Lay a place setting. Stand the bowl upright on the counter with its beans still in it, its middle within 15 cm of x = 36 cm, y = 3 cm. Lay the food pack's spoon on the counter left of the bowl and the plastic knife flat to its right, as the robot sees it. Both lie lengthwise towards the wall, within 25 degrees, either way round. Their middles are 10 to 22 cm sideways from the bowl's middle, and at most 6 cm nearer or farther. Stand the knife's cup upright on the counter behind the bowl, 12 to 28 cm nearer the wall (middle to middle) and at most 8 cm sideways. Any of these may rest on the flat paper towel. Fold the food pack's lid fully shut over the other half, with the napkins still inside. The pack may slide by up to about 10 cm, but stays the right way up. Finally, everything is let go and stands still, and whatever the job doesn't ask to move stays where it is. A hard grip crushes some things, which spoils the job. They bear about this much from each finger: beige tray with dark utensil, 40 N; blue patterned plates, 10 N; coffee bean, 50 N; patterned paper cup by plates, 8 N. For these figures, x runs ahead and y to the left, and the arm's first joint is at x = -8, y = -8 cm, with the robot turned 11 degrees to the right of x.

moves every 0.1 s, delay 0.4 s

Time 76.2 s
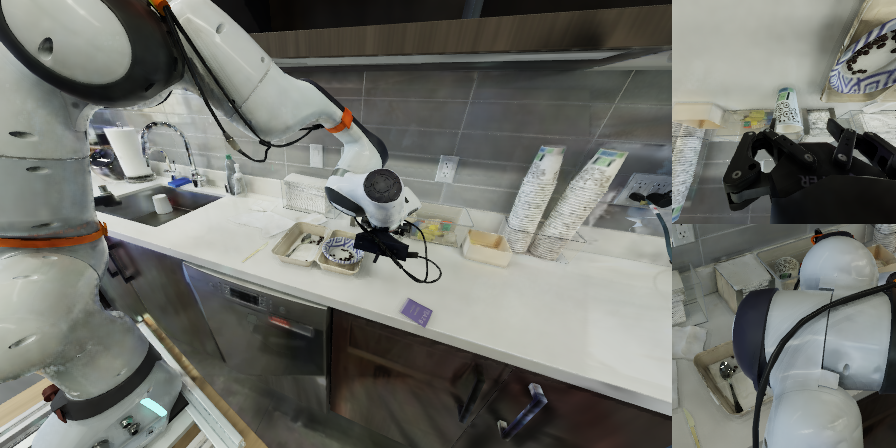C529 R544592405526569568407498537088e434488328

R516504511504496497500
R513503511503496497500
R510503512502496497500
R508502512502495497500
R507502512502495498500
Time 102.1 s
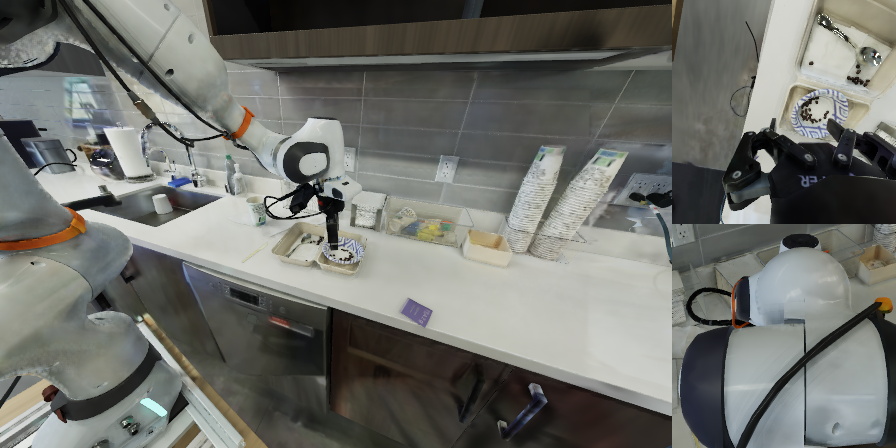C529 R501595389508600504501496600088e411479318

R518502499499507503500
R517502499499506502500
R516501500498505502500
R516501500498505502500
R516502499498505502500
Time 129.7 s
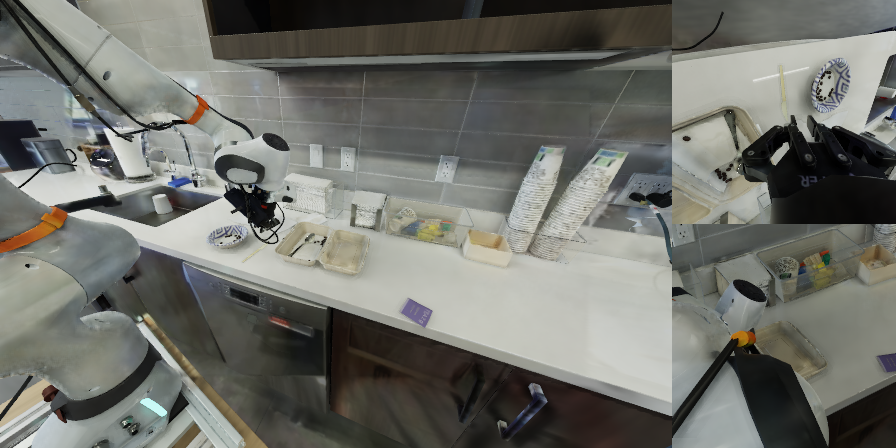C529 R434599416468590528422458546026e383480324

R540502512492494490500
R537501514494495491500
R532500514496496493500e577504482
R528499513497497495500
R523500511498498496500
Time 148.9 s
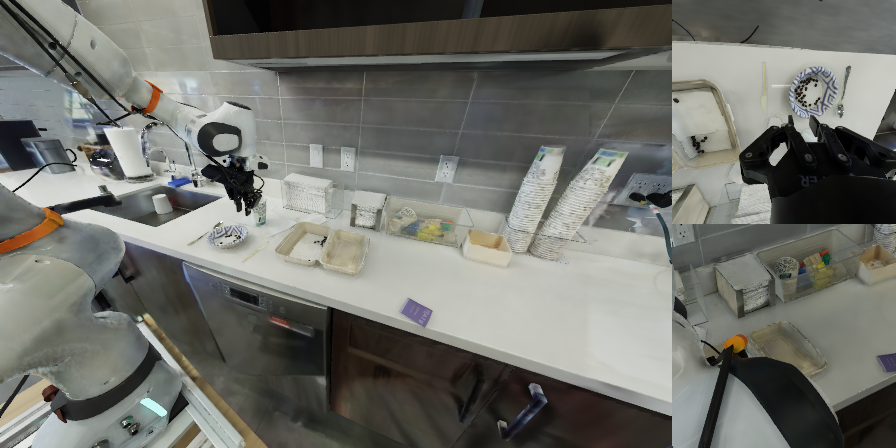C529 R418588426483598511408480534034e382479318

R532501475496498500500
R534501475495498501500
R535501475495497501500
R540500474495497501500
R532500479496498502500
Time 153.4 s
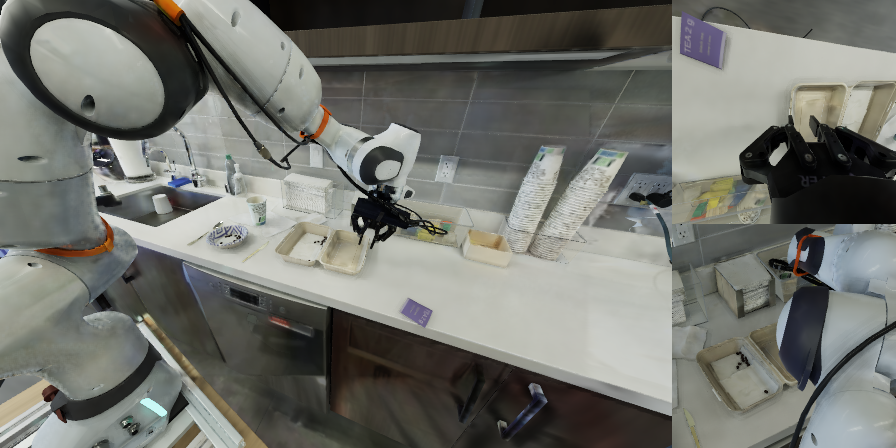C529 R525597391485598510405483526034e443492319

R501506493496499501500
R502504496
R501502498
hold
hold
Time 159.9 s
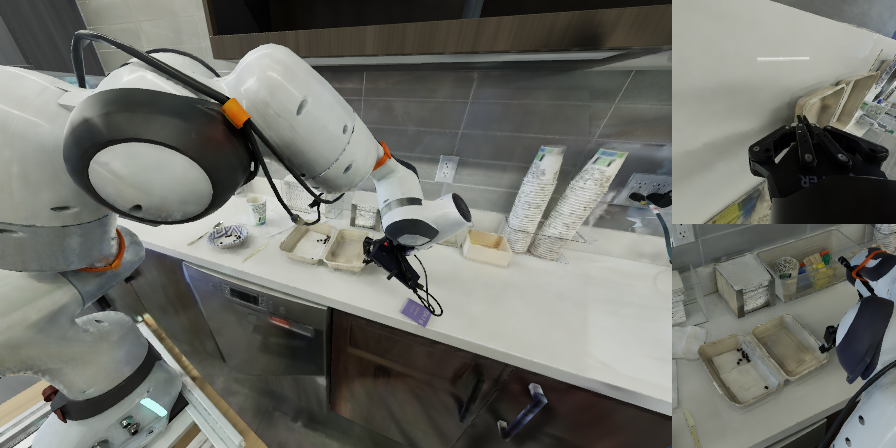C529 R526610390460580545419446524004e457503310

R477471490490498472496
R476472491490498472496
R474474492490499472496
R473474492490499472496
R471476493490500472496
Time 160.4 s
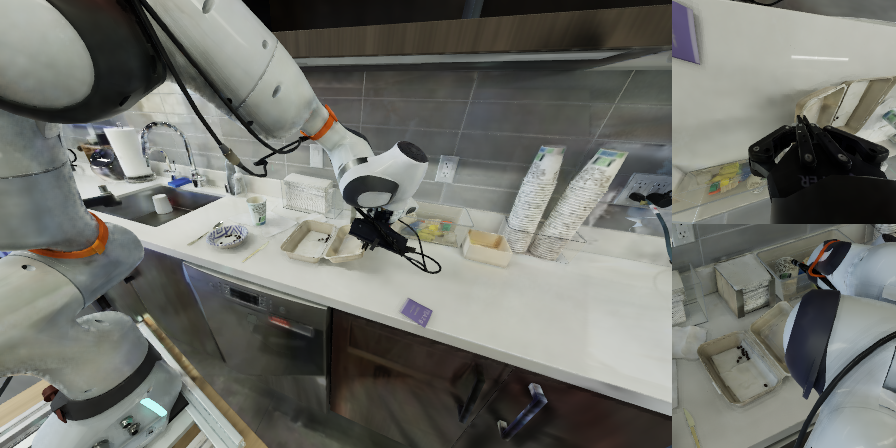C529 R524597391490592537406478528004e436487314

R470477493490500473496
R469479494490500473496
R469481494490501473496
R469483494491501473496
R469485494491501472496
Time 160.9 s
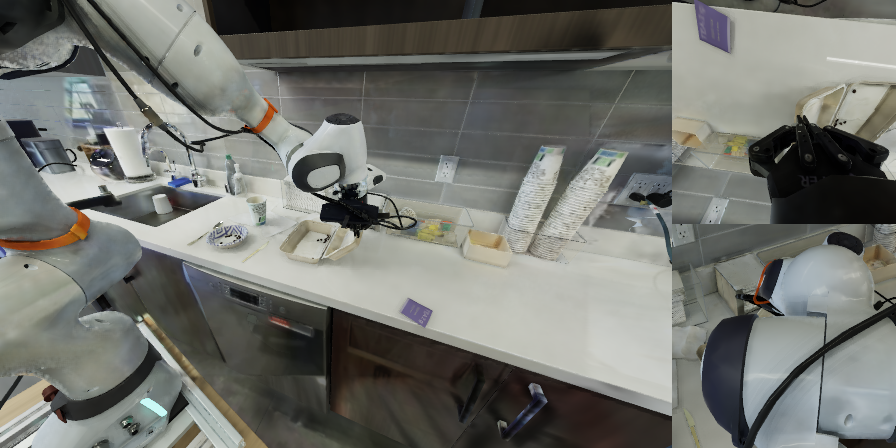C529 R517587393522594528405514527004e413479318

R470487492490502472496
R471489491489502472496
R472491490489503471496e407539541
R473492490489503470496
R474495489489503470496
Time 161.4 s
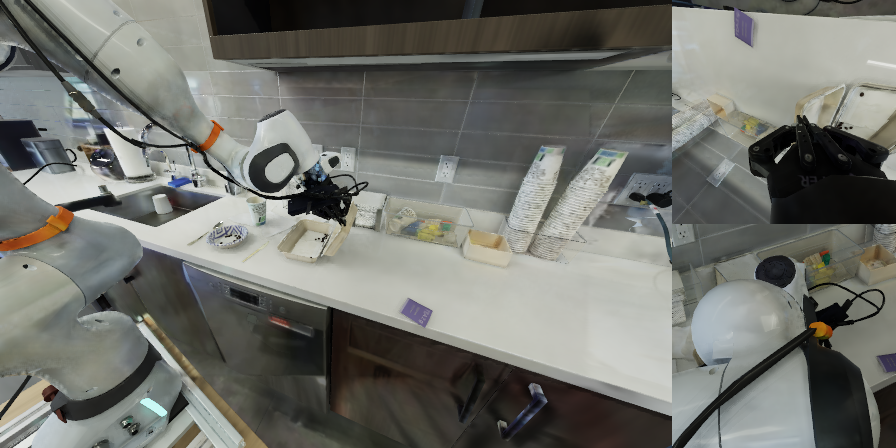C529 R506580397551583521414546524004e390479322

R475497489488504469496
R476500490488504469496
R477501490488504468496
R479503490489504468496
R481503490491504470496
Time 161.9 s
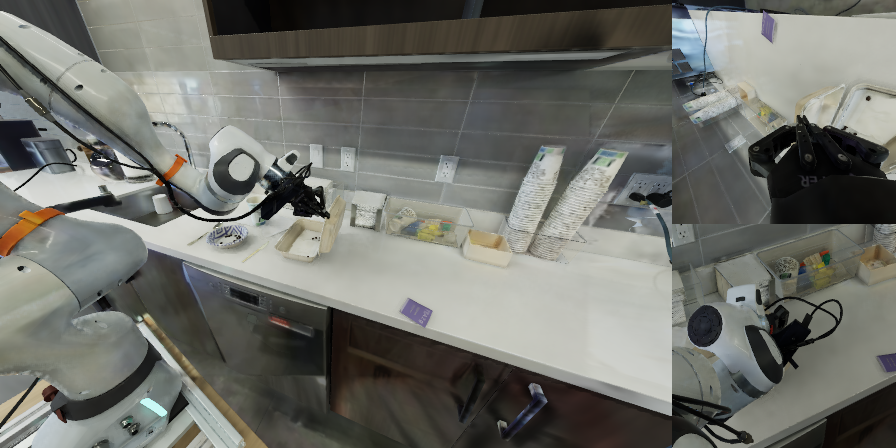C529 R494576400574565516433572519004e361491332

R487501490493504475496
R490500490494504478496
R493499491495504482496
R495501492496504484496
R496502493496504487496
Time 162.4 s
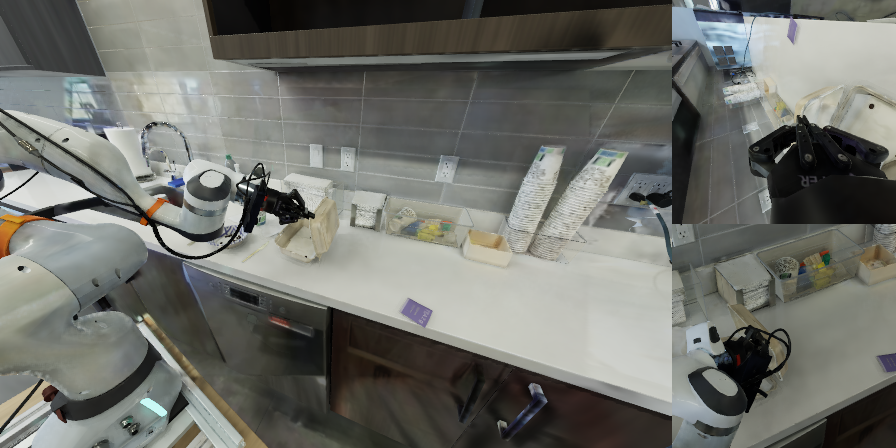C529 R483578402591539510460591510004e334519339

R498503494497504489496
R498504495497503490496
R497505496497503490496
R494505497496503488496
R495504496496503487496
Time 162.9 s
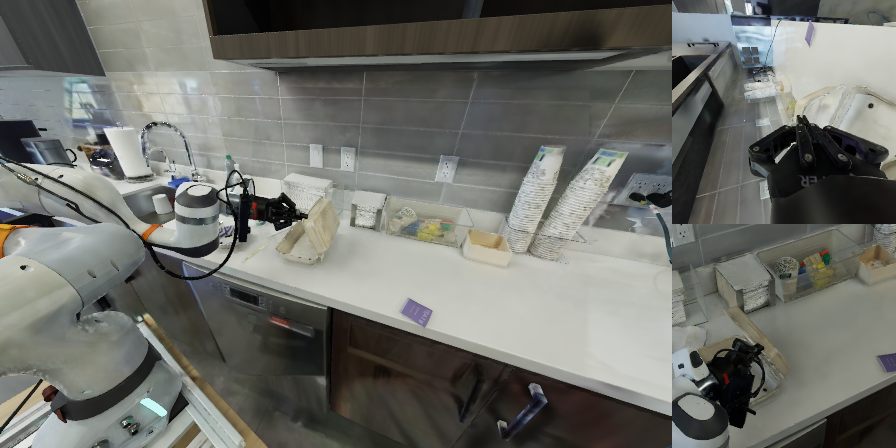C529 R478578401597521508478597506004e324540336

R500500500500500500496
R500500500
R504503496
R503507496497501500496
R504507495497501500496
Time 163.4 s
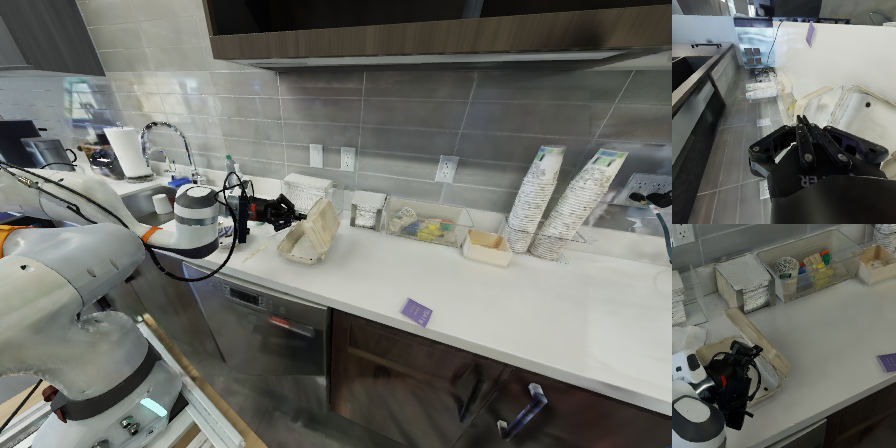C529 R477578402598520508479598507004e323541335

R504507495497501500496
R504507495497501500496e505487505
R504507495497501500496e510473505
R504506495e514459505
R504506497500502503496e519447504
R503506499500502504496e524440503
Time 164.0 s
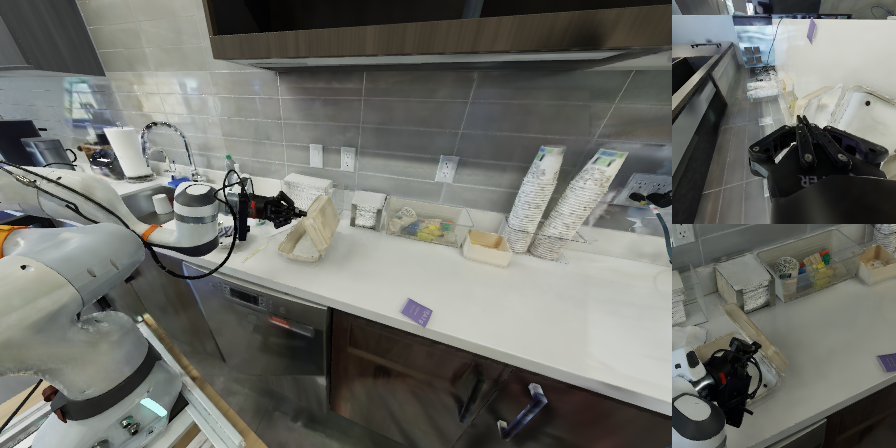C529 R477576403598520509479597508004e324540335

R503505502501502504496e527438501
R502504503501501503496e525447499
R501502503
hold
hold
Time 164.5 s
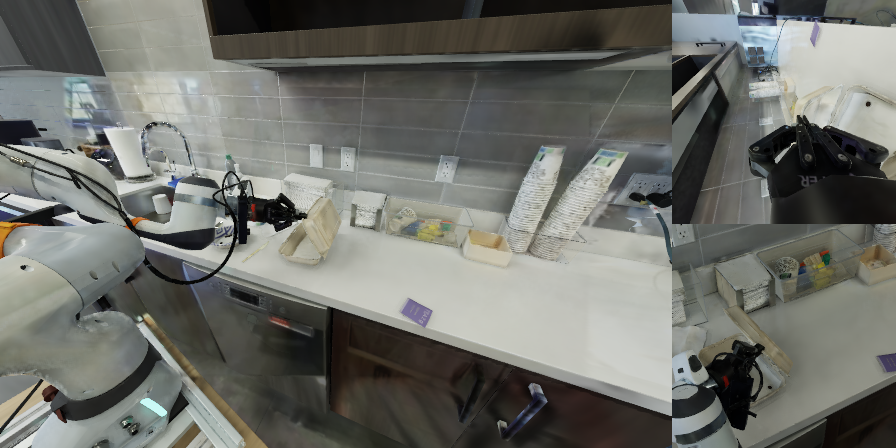C529 R478577401598518508481598506004e327531335

R498499500
R498499499499499497496
R498499499
R498499499
R498499499
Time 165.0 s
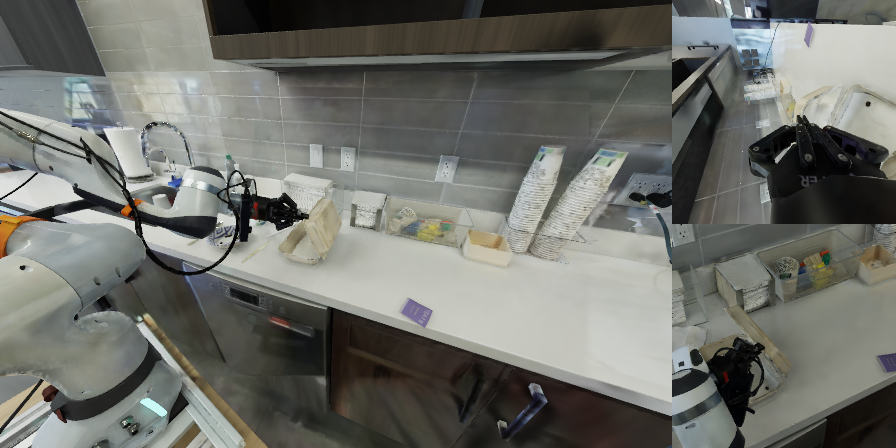C529 R479578402597523507477597507004e334517336

R498499498
R499499498
R500499498
R501498497
R501498497
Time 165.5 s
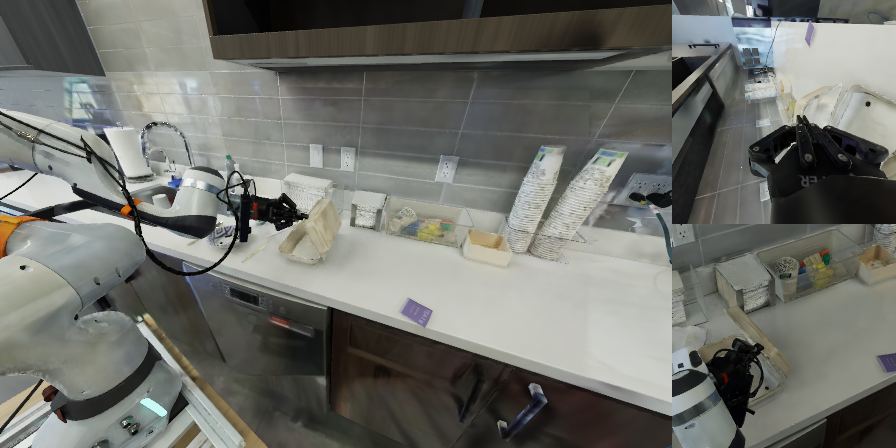C529 R479578402597522508478597507004e334517335

R501498498
hold
hold
R497500504500500499496
R494500506499499498496
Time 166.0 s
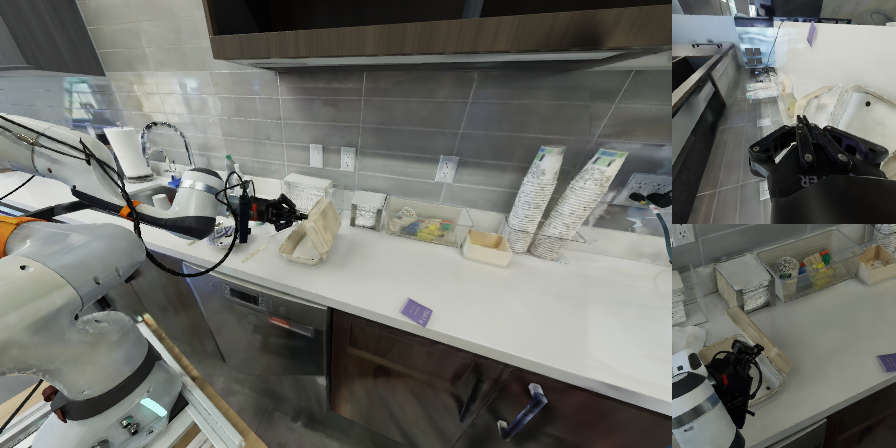C529 R478578402598520508479598506004e333519335

R492501508
R491501508498500496496
R491502508498500495496
R492502507498500495496
R493503507499500494496
R493503506499500494496
R495502506499500495496
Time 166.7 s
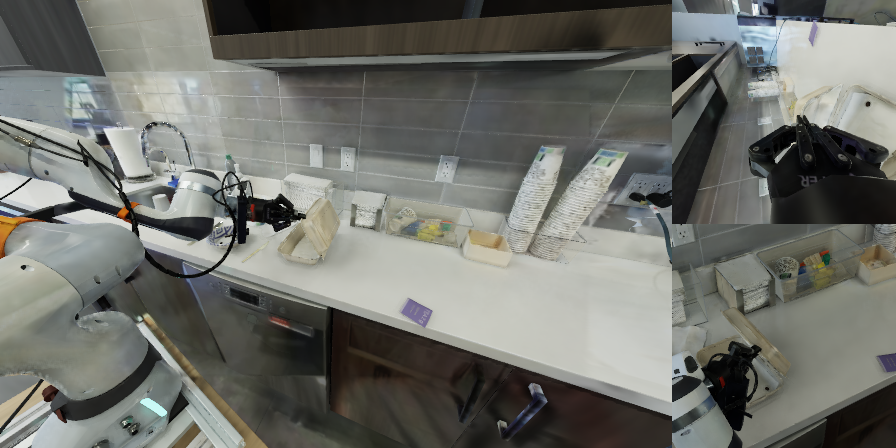C529 R476578402598518508482598504004e331520334

R497501505499500497496
R499500505
R500499504
R500500504
R500500504
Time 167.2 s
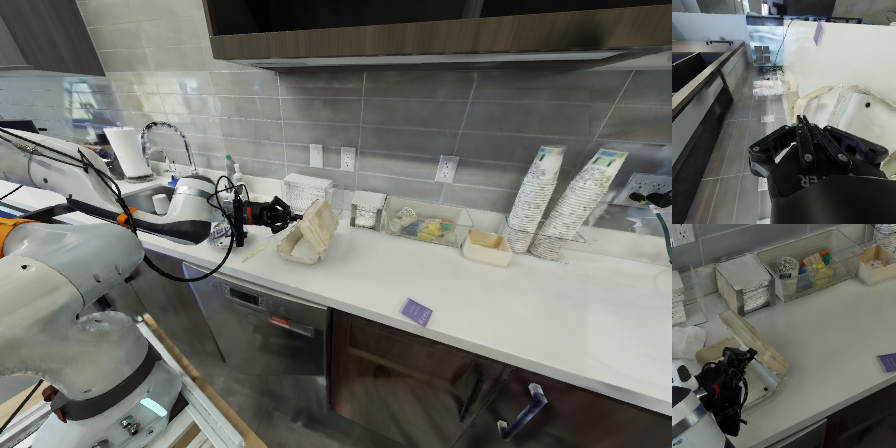C529 R474580403599512508488599503004e329523333

R500500504
R500501503
R501501502
hold
R502501500
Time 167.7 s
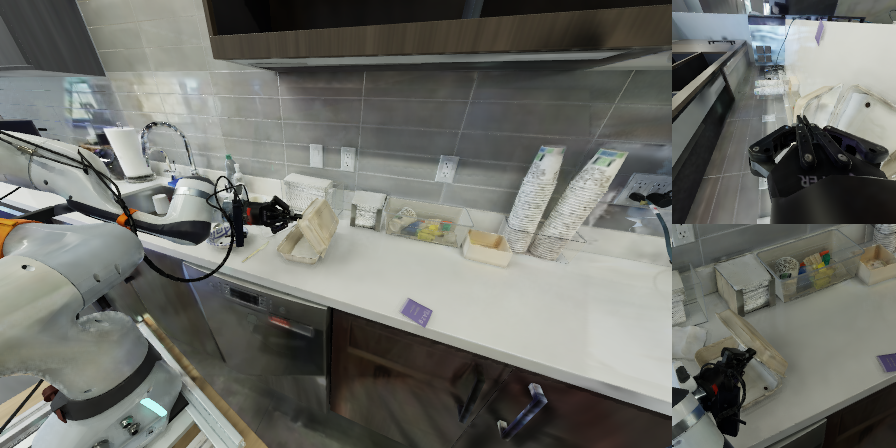C529 R474579404599511508489599503004e329524333

R502501499
hold
hold
hold
hold
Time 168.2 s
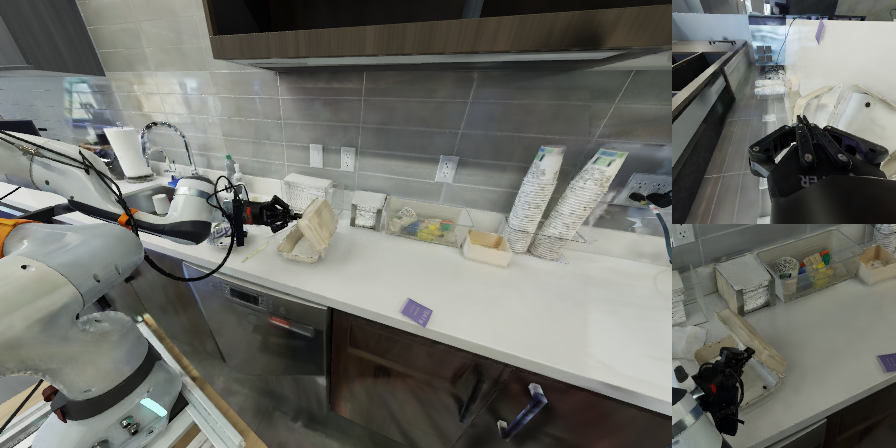C529 R474579404599510508489599503004e329524333

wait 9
R499501500500500500522
R499501500500500500522
R499501500500500500520
R499500500500500500510
hold
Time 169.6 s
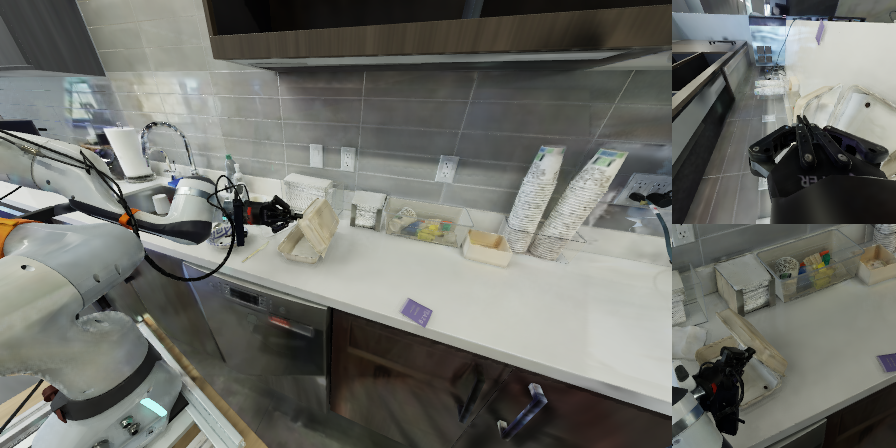C529 R474579404599511508489599502005e329524334

hold
hold
hold
hold
hold
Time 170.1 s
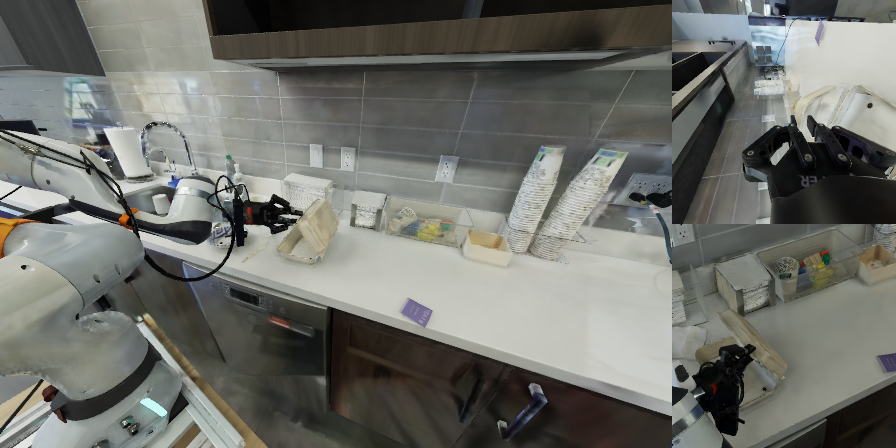C529 R474579404599511508489599502026e329523334

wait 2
R498500500500503502500
R496499500500507503500
R494499501500510505500
R491501502500511507500
R491502502499512509500
R491503501499512509500
R491503501499513510500
R492503502500513509500
R492502503500512509500
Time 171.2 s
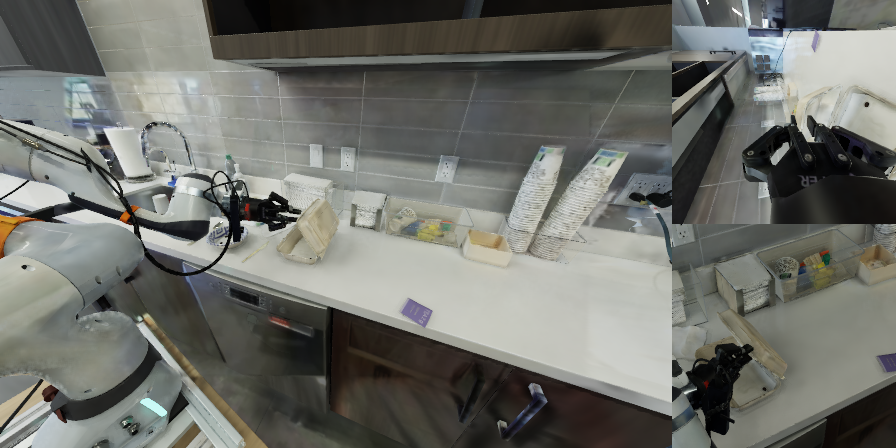C529 R472578404599514499486599504026e332517333

R494501504500512509500
R498495504501509513500
R502490504503506517500
R505484503505504522500
R506481500506503525500
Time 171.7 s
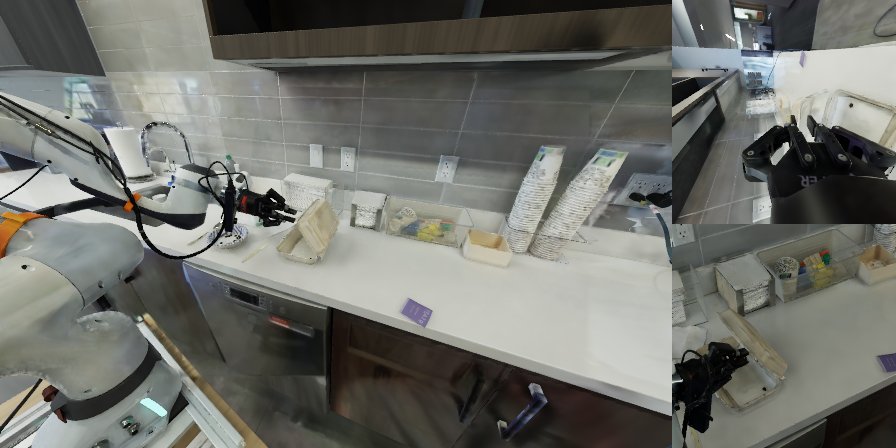C529 R468579404596524484477597505026e340506332

R505482499506502527500
R504484499507501528500
R509489502507500528500
R515492504507500527500
R521494505507500526500
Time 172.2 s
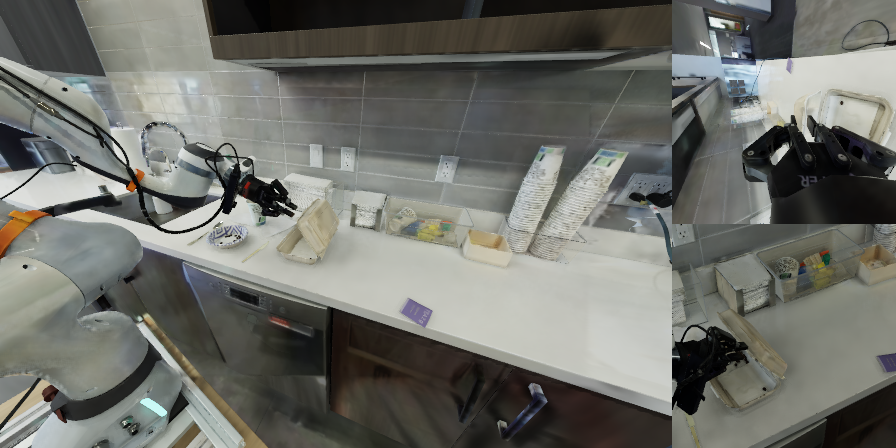C529 R468574405588544479458590511026e350496328

R525494506507500525500
R527493508507500525500
R527492509507500525500
R526492510507500524500
R525493511507500523500
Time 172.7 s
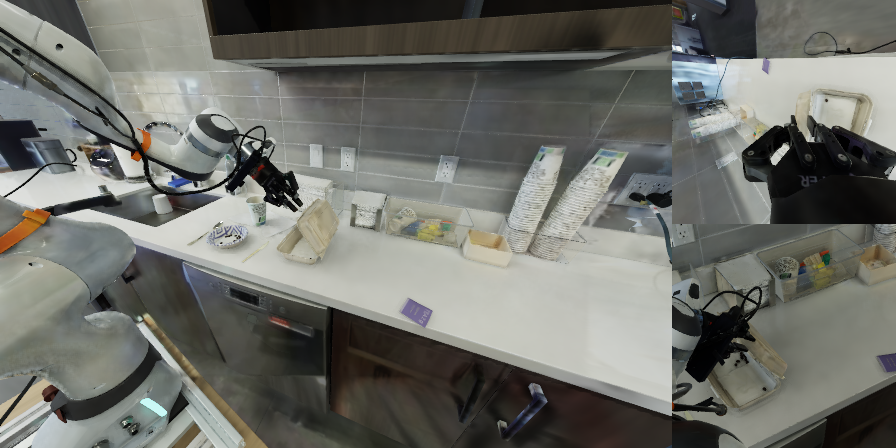C529 R473571404568572483430570517026e367484320

R522499511507500521500
R520504511507500519500
R518508510506501518500
R518509509506501517500
R513510510505501515500
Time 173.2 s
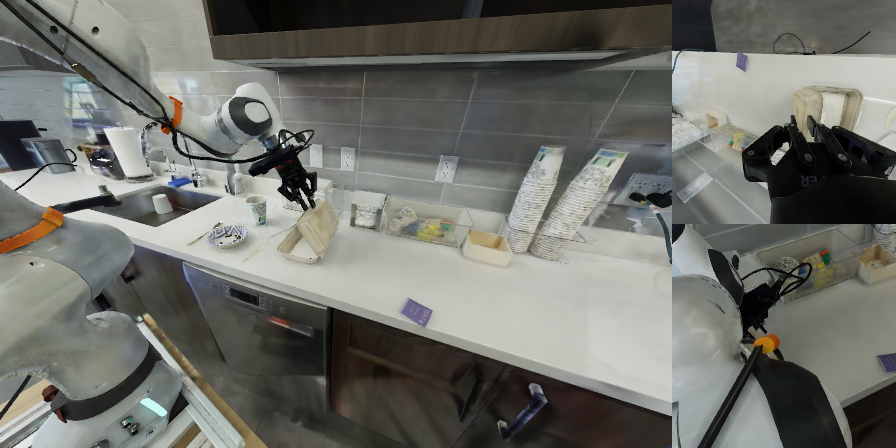C529 R481572404541590489412543521026e385479320

R508512510505501513500
R494513511504501508500
R482514512503501503500
R484507509
R479509509501501497500
